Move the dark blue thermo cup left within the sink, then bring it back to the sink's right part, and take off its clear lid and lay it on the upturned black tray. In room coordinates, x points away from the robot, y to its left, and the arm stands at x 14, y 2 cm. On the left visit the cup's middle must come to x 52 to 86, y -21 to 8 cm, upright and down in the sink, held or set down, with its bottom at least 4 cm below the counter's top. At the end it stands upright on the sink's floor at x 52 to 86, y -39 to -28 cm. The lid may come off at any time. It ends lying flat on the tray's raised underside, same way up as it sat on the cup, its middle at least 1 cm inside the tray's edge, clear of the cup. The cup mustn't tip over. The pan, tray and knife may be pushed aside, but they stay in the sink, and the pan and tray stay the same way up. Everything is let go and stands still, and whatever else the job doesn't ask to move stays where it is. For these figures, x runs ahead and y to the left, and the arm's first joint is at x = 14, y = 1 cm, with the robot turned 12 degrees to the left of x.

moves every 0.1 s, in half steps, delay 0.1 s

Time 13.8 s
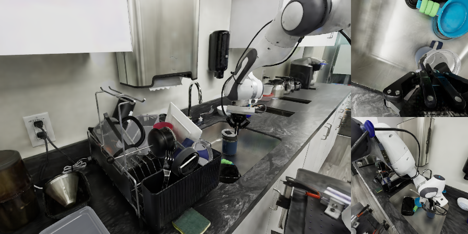C521 R585615485500600501409499540008e602477393

R469496413498510499491
R476496434500508500491
R472496433502508501491
R470494432504510501491
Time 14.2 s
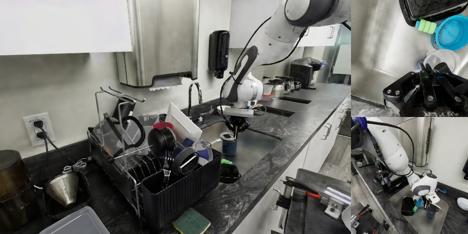C521 R580615473500600498410501543008e600472388

R466494423504510501491
R473492439504508501491
R469494436504510501491
R467496436504512501491
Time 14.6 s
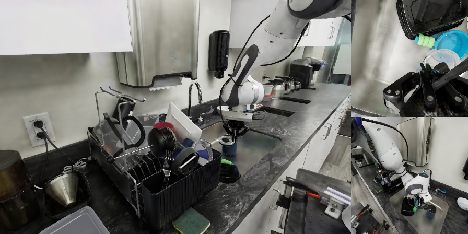C521 R575616462501600499411501546008e598468383

R464500426502514501491
R471500445502510501491
R469506444503508503491
R467512444503508503491
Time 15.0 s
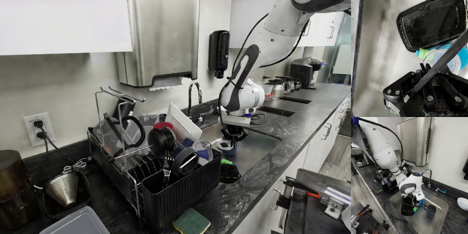C521 R570617451501600498413502549008e595466379

R469514446503506503491
R467528446503506503491
R465534452503504503491
R469538461503504505491
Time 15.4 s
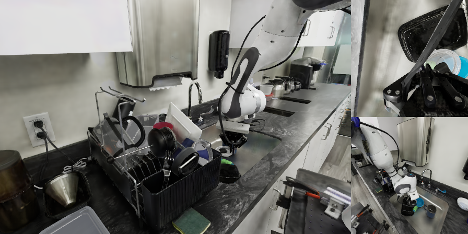C521 R567621442502600499414502551008e593465377

R475532477
R480536491
R484536500
R482538504
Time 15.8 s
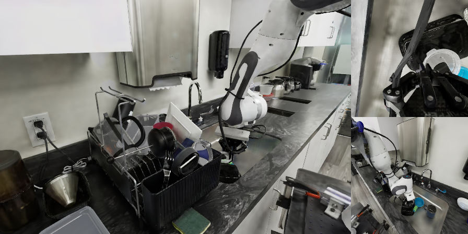C521 R564625435501600499414501551008e590466376

R482534504
R483532508
R485530510
R486530515
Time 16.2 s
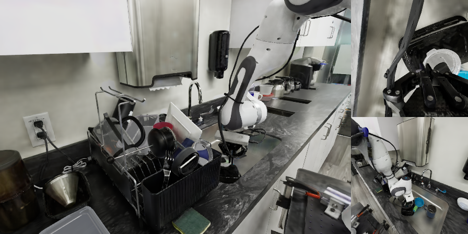C521 R564628434501600499414501551008e589468378

R485530517
R485530517
R485526519
R484520521
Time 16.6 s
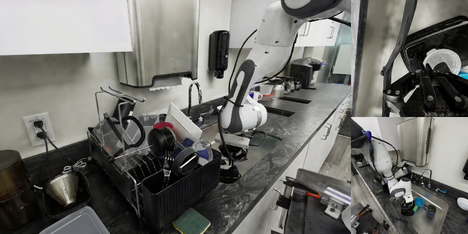C521 R564631433502600499414502551008e588470379

R484516523
R481512524
R481512524
R484512521
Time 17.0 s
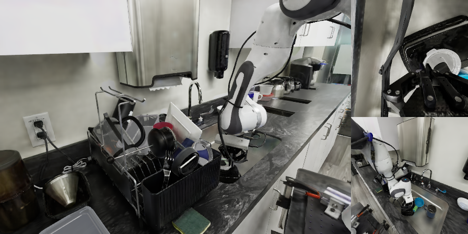C521 R563632433501600500414501551008e588470379

R492510514
R498508508
R499502502
R500498500
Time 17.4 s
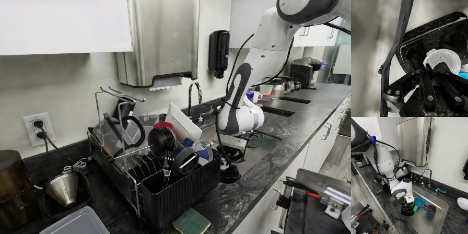C521 R562633436500600500415500553008e587472381

hold
R501498496
R501498496
R503498497
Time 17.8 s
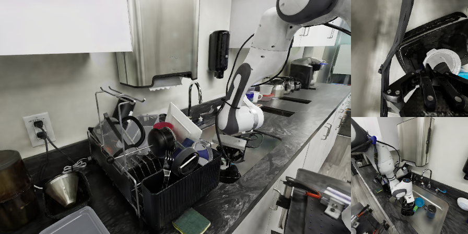C521 R562633436500600500415499552008e587473381

R503498497
R503498497
R503498497
R503498497
R503498497
R503498497
R503498497
R502498499
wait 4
R501498498501500498521
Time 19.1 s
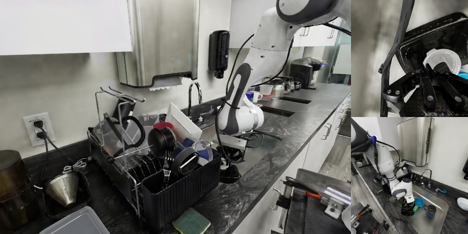C521 R562633436500600500415499552008e587473381

R501498498501500498521
R501498498501500498520
R500496500500500500510
R498496501
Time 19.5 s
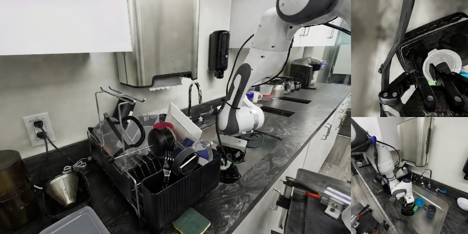C521 R562634435500600500415500552028e587472381

R498496501
hold
hold
hold
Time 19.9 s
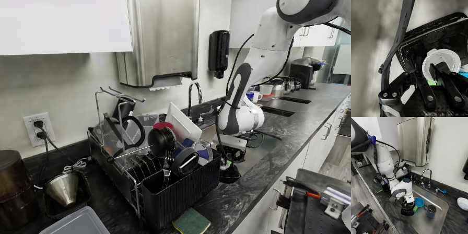C521 R562633436500600500415500552028e587472381

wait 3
R501486498
R500470500
R501446502
R505426505
R520428528
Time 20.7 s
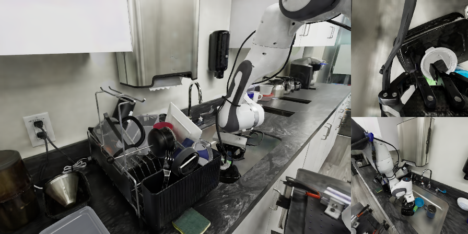C521 R562630437499600501415499552028e588470379

R532438550
R541454563
R549472575497498497506
R547482587497496497506
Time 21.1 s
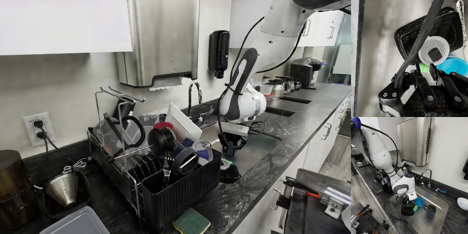C521 R565620442499600501416498554029e592465376

R547488595
R534496575
R534504577
R534512581497496497500
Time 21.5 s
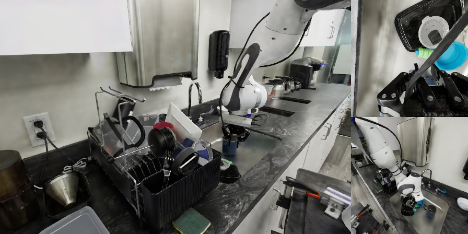C521 R572616453498600501416498554034e596465378

R542516594497496495500
R533518579497496495500
R538522584499496496500
R539524587499494498500
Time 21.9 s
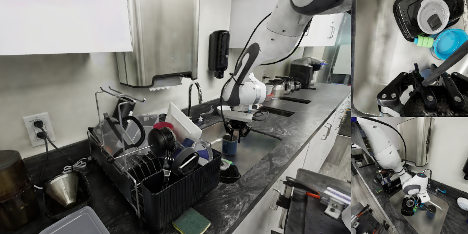C521 R577614462499600501416498554034e598467382

R543524596497494497500
R535524579497496497500
R534526577497496497500
R527528569497496497500
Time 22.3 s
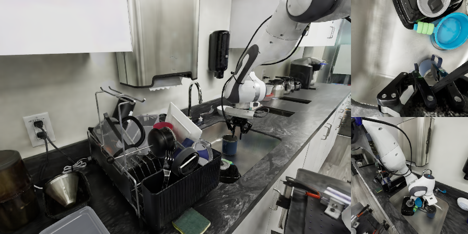C521 R582615472499600501416498554034e599471386

R526528567497496497500
R525528562497496497500
R521526553497496497500
R519526546497496497500
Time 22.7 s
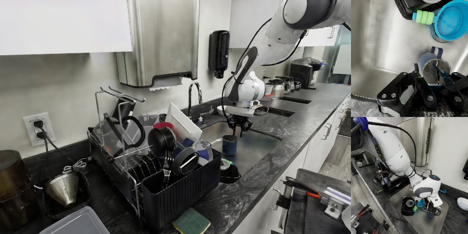C521 R585615479499600501416498554034e600474390

R517526539
R516526535
R516524533
R518524534
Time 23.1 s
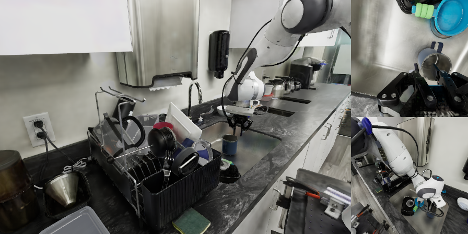C521 R587616483499600501416498554034e601476392

R518524534
R515524529
R512524524
R509522519
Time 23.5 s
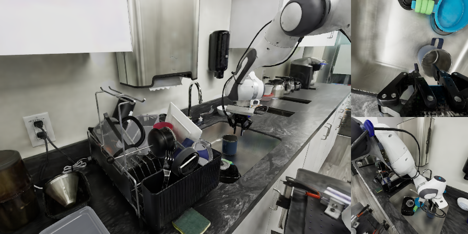C521 R588616485499600501416498554034e601478393

R509522515
R507520512
R509520513
R507518512
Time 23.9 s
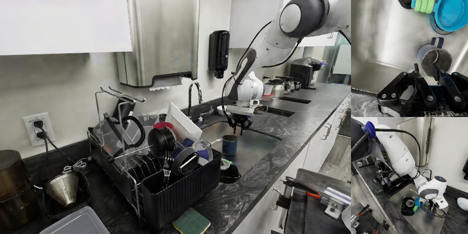C521 R588617486499600500415499553034e601479394

R506516510
R500510506
R497502503
R496498499
